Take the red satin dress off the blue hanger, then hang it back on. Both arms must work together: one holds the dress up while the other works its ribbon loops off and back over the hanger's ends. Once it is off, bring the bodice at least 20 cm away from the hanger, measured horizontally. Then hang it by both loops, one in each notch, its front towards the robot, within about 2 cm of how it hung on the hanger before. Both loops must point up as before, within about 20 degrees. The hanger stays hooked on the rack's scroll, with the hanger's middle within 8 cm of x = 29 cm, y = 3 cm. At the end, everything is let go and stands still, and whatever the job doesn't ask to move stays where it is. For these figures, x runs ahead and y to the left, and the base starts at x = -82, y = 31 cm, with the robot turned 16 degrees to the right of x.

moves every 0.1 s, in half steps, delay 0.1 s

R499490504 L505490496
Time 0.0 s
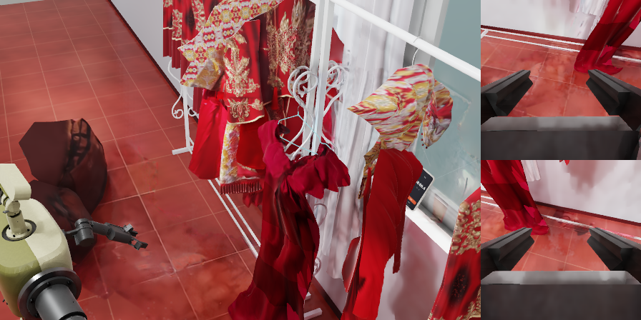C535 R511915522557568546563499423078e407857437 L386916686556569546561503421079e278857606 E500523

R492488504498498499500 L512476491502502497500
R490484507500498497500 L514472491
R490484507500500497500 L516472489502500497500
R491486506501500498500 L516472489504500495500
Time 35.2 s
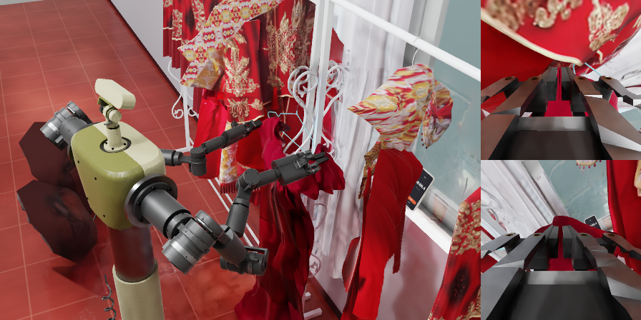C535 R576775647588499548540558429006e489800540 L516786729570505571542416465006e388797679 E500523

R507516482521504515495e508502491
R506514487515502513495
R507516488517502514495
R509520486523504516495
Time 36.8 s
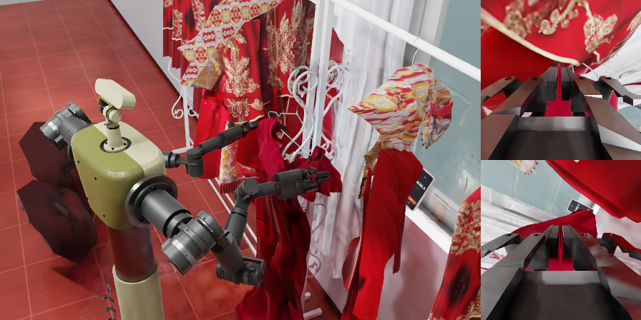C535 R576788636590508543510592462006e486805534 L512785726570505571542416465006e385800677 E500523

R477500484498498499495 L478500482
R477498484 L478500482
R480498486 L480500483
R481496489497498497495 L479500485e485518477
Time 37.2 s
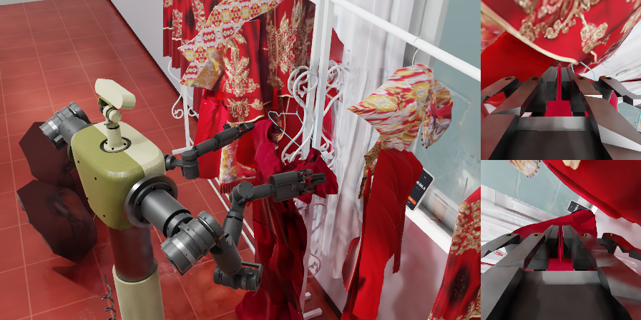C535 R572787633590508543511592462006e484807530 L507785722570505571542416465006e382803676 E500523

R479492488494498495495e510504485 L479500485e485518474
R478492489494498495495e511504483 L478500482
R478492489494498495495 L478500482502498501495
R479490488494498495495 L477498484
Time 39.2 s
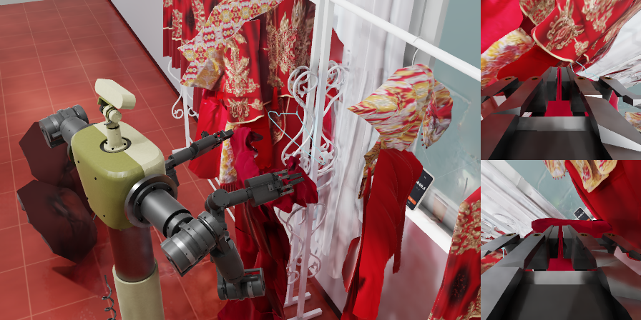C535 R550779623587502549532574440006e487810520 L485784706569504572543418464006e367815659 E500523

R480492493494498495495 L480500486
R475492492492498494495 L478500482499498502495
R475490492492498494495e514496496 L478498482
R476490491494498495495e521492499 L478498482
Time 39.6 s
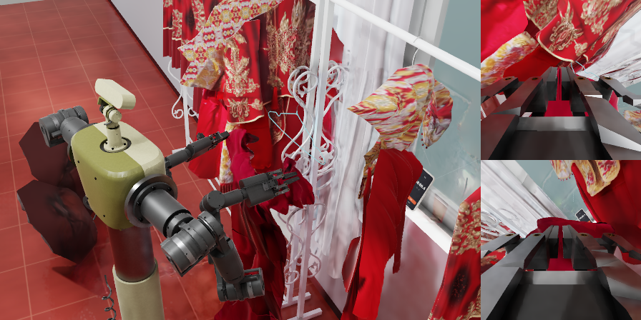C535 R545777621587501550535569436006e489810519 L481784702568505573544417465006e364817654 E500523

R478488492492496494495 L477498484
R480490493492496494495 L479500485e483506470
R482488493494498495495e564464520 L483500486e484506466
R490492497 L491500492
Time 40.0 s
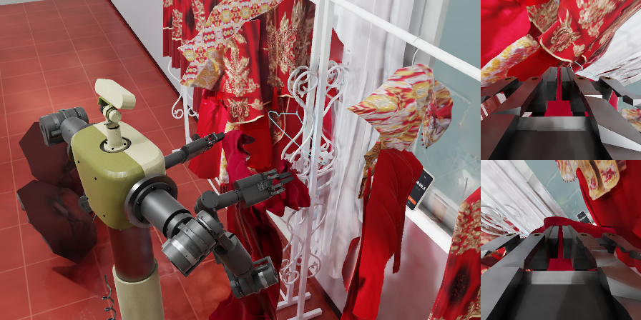C535 R540776619586501552539563433006e499805521 L477784699568506573544417465006e361818650 E500523

R490490499498498496495e522482511 L491500492
R487494497495498496495 L488498490
R485492496495500496495 L488498490
R487492497497500497495e523478516 L489500491500498500495
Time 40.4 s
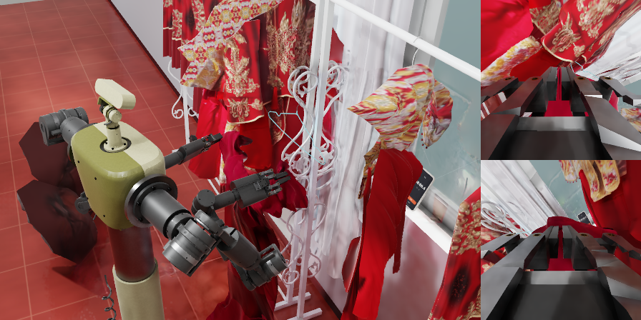C535 R538775618585501552541560431006e507799524 L474784697568505573544417465006e359818646 E500523

R487494497497498497495e527474515 L489500491e491502474
R490492497 L491498492e489502475
R491494498498498496495 L492498494
R491494498 L492500494
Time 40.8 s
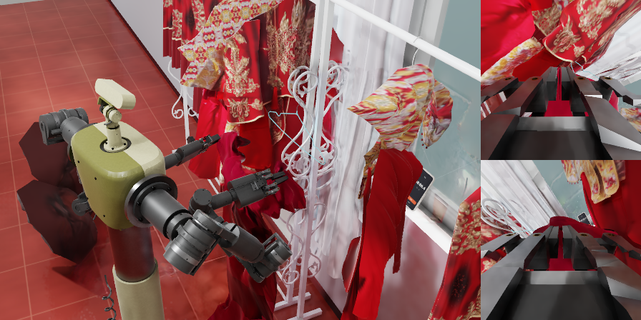C535 R536774618585500553544557431006e511795527 L472784696567505574544417465006e357819644 E500523

R491496498498500499495 L492500494
R493496499498500499495 L494500495
R493496499498500499495 L494498495
R494496498498498499495e517478514 L494498495e493500481
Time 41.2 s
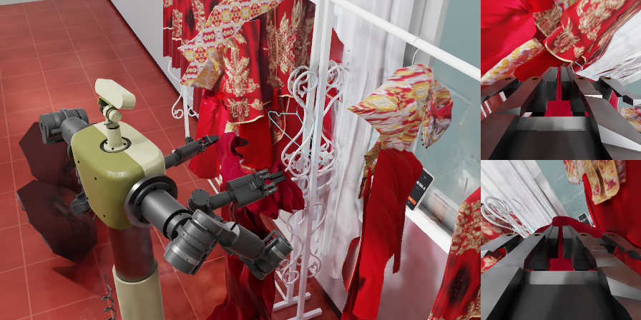C535 R534774617585500553544556430006e512793528 L471784695567505574544417465006e356819642 E500523

R494496498498498499495e521472515 L495500496e492500478
R496494499497500497495 L495500496
R493496499 L494500495
R493496499498500499495 L494498495
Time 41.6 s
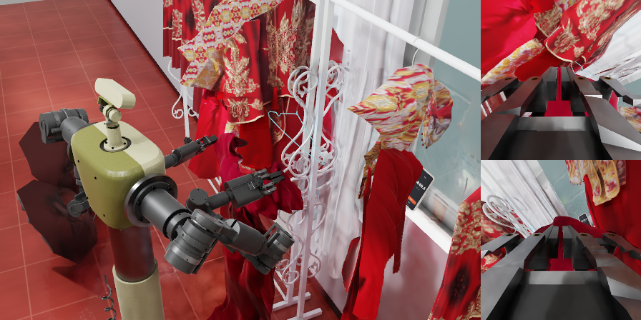C535 R533773617584500554545554429006e515789531 L470784694567505574544417465006e354819640 E500523

R493494499e516478516 L494498495
R494496498498498499495e520472519 L495498493
R494494498498498496495 L495500493
R496496499 L497500497
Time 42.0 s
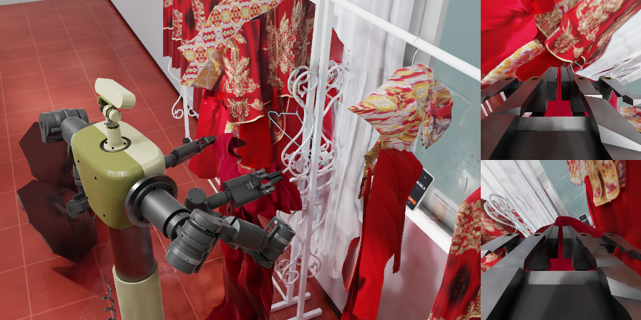C535 R532773616584500554546552428006e516787533 L469783693567505574544417465006e354819639 E500523

Le501502490
Le502502488
hold
hold
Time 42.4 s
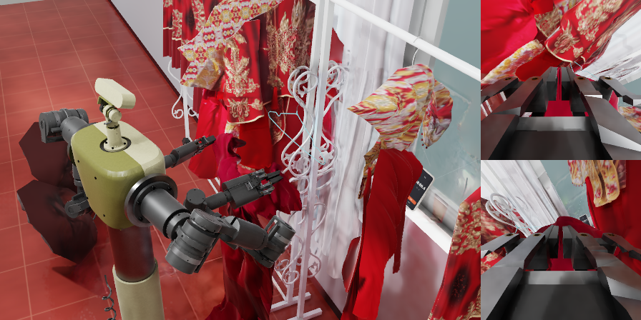C535 R531773616584499554547552428006e516787533 L469783693568505574544417465006e353819638 E500523

hold
hold
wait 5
R509500505503502503495 L509502508
R516502508506504505495 L517504517497500497495
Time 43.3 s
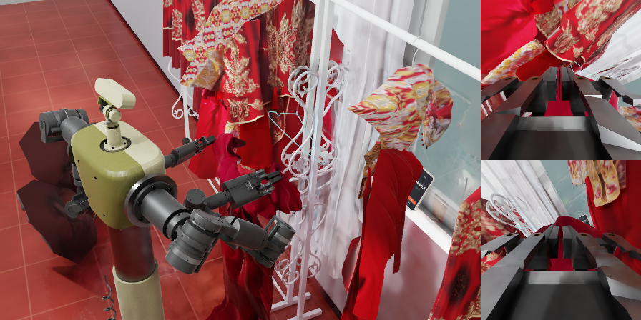C535 R532773617584499554546553429006e516787533 L469783693568505574544418465006e354819639 E500523

R519504508509502508495 L520504519495500496495
R519506508508502506495 L519504521495500496495
R519506508508504506495e511484506 L519504521497500495495
R519504508508504506495e511482509 L519504518497500495495
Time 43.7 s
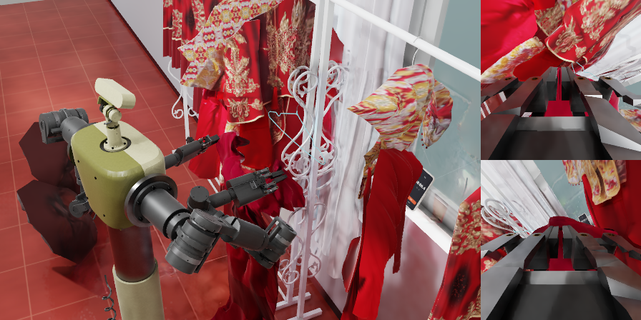C535 R537774618586500551541560431006e517786532 L474786698568506573542415468006e356818641 E500523

R519502508507502504495 L517504517495500496495
R519506508507502504495 L516504518495500496495
R519506508506504505495 L519506518495500496495e514496530
R519506508508504506495e506490505 L520506519495500496495e513496534
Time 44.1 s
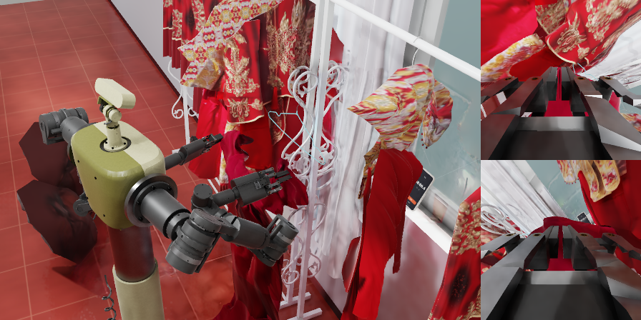C535 R540775620587500550538564433006e518785533 L477787702567506574540413471006e358818644 E500523

R518508510508502506495e507488504 L519504521495502493495
R519506508509502505495 L519504521495502493495
R519506508509504505495 L520504519495500496495
R519506508506504505495 L519504518495500496495
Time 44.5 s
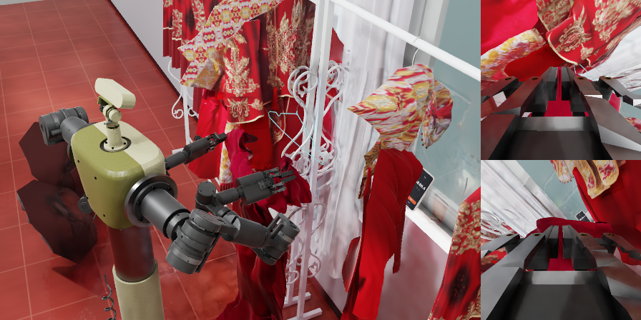C535 R544777622588501548534570437006e519784533 L481788706568506573537411473006e360817650 E500523

R516506508508502506495 L517504517494500495495e510494532
R518508510509502505495 L519506518494502495495e512492536
R519508508509502505495e505490504 L520504519495502496495
R518508510508502506495e506490505 L520506519495500496495
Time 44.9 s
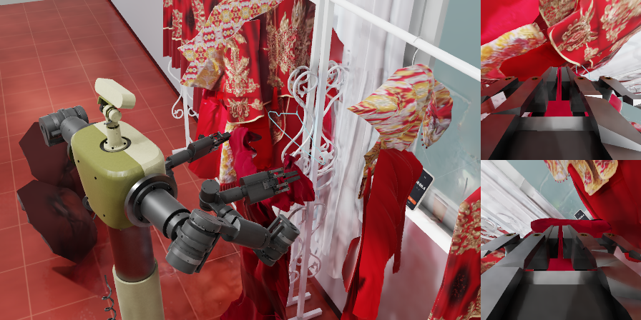C535 R548779624589502546529575441006e518785533 L485790710569507572534409476006e363816654 E500523

R518506510506504505495 L520504519494500495495
R518508510509504505495 L517504520494500495495e510492532
R516508508509502505495 L517506517497502495495e507490535
R516508508508502506495 L519504518497502495495
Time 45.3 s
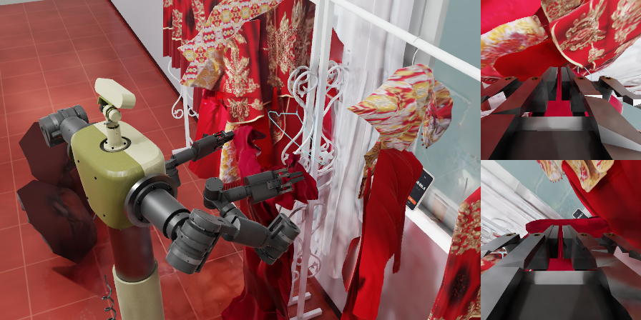C535 R552780626590502544526579445006e518784534 L488791714569507572531407479006e366815658 E500523

R518508510508502506495 L520506519495500496495
R517508511509502505495 L520504519495500496495
R517508511509502505495 L520504519494502495495e512490526
R518510510509502505495 L520506519494502495495e511488527
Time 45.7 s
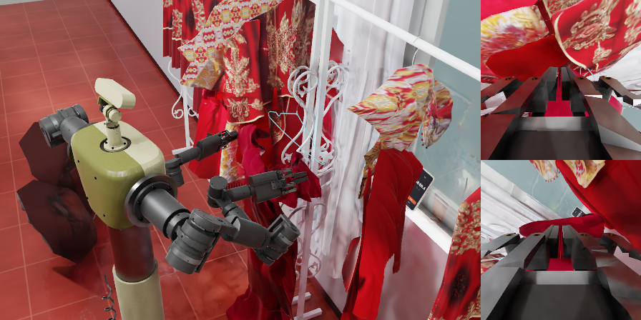C535 R556782628591503542521583449006e518785534 L493793718570508571528405483006e367814662 E500523

R518510510509504505495 L522504518495500496495
R516508508506504505495 L517504517495500496495
R515506510506502505495 L519504518495500496495
R517508511509502505495 L522504518495502496495
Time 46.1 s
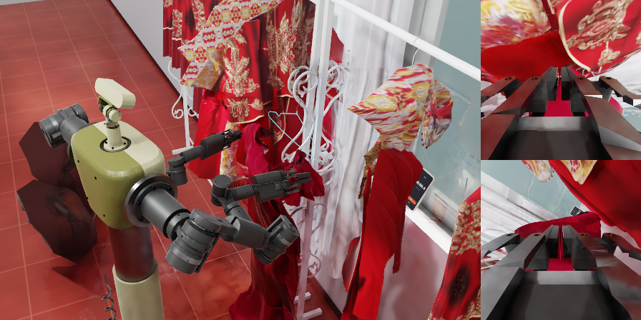C535 R560784630591504540516587454006e516785535 L497795722571508570525404486006e370812665 E500523

R517508511509502505495 L522504518495502496495
R517508511507502504495 L519504518495500496495
R518508513509502505495 L519504518495500496495
R518508513508502506495 L520504519495500496495
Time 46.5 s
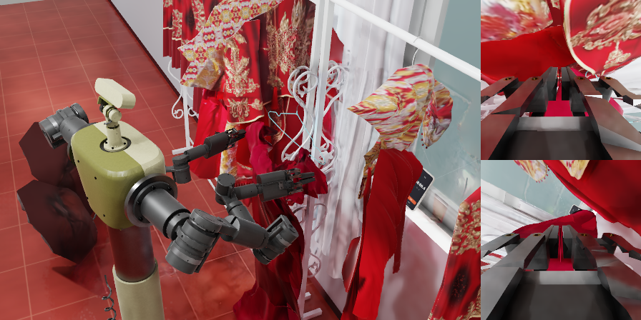C535 R564786632592504539513590459006e515786536 L501796726571509570523403489006e372810667 E500523

R511504506 L514502512
R509504508503502503495 L514502512497500497495e509498489
R515506513506502502495 L518502515e513496490
R518508515506500502495 L521502515497502497495
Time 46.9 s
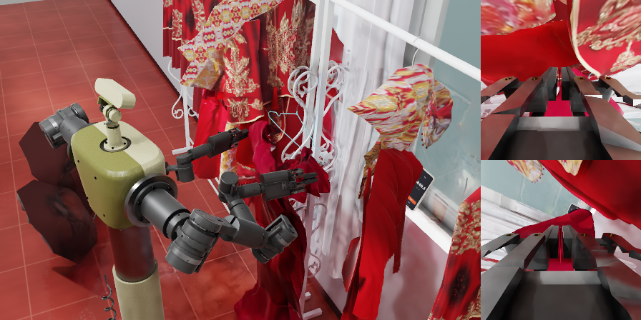C535 R567788634592505538510592463006e515785537 L505798729571509570521403491006e375809667 E500523

R518506513505500504495 L518500515
R515504510505502504495 L517500514497500497495
R512502510e483510504 L517500511e515494489
R512502510502500501495e483512502 L515498510e513496487
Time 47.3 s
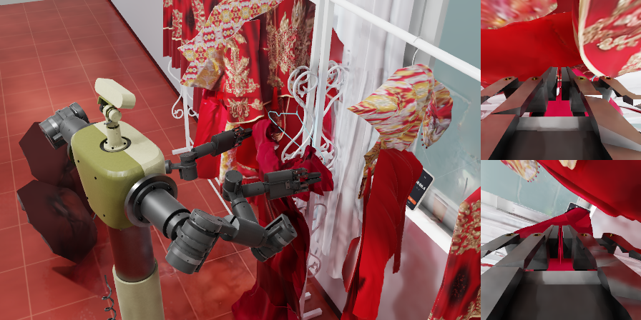C535 R570788636593506537509593465006e514786538 L508798732572510569520402493006e378808668 E500523

R512504510503500503495 L514498509
R511504509 L512498510
R509502508502500501495 L511498509
R509500508 L509498508
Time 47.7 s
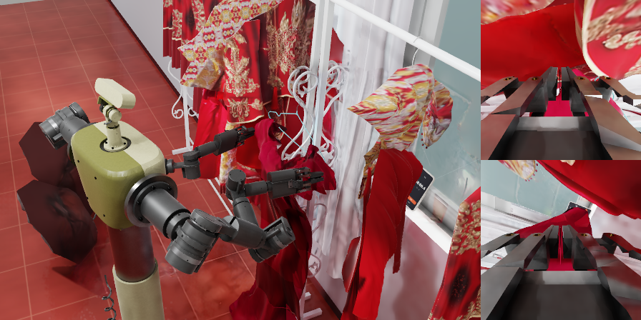C535 R572789638593506537507594466006e512787538 L510799734572510569520402493006e380807667 E500523

R508500506502500501495e487510503 L508498506
R506500505e484512500 L509498505e507498488
R506500505504500501495 L507496504e507498488
R506500505 L507496504
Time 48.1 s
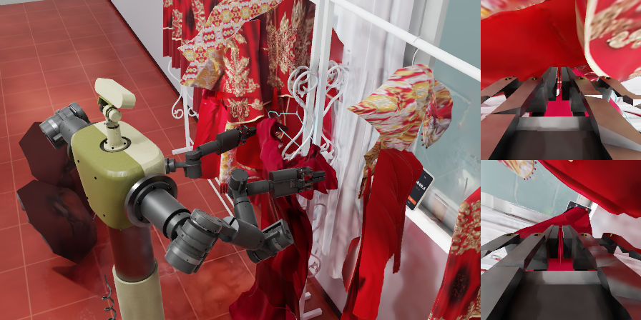C535 R574790639593507537507594467006e510788539 L512799735571510569520402493006e382806667 E500523

R506500505 L506498505
R505500504 L506498505
R503500505 L507498504
R506500505502500501495e486508504 L507498504
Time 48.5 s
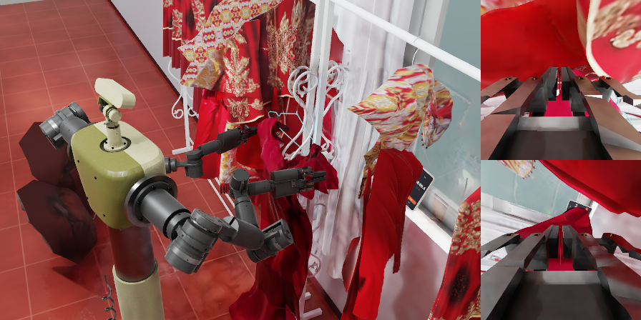C535 R575790640592507537507594467006e510788539 L513799736571510569520402493006e383805667 E500523

R506498505e485510503 L505498504
R505500504 L505498504
R505500504503500500495 L507498504e506498490
R506500505 L507498504e506498490
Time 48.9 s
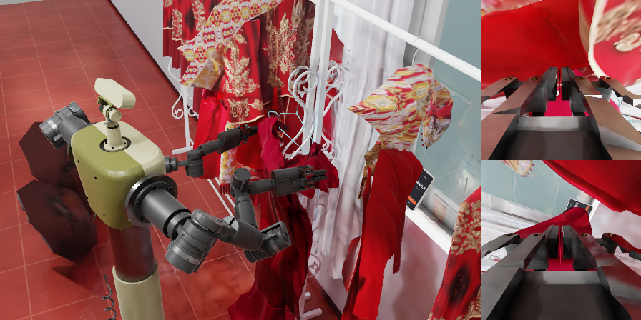C535 R576790642592506538506595468006e508789540 L513799738571510570521402493006e383804667 E500523

R506500505503500503495 L507496504
R505498504 L506496502
Re489506501 L504496498
Re489506501
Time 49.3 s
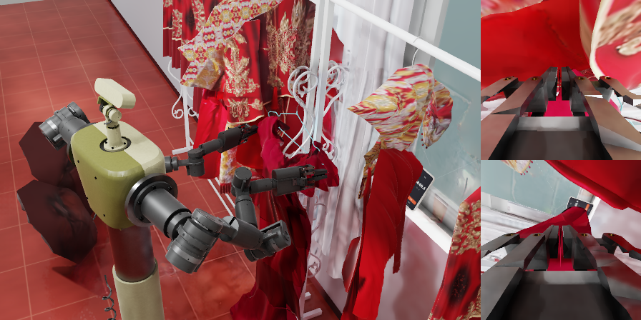C535 R576790643592507539506595469006e508789541 L513799739571510570521402493006e384804666 E500523

hold
hold
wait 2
R500488497488500492495 L506498492498504496495
R500476494479500485495 L510498488497506495495
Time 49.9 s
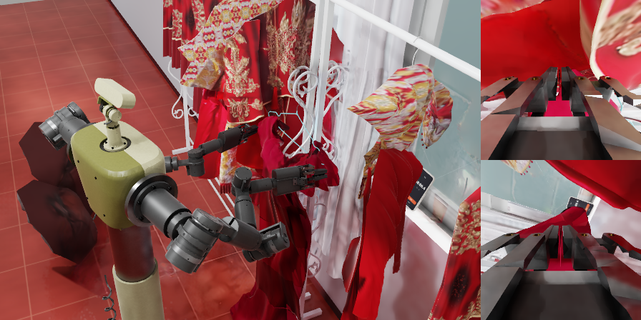C535 R576789644592506539508594466006e507789541 L513799739571510570520402493006e384804666 E500523

R498480499485500490495 L509498489497504495495
R499480502485500490495 L506496492
R498474506478498486495 L506496492
R499482504485498490495 L505498494
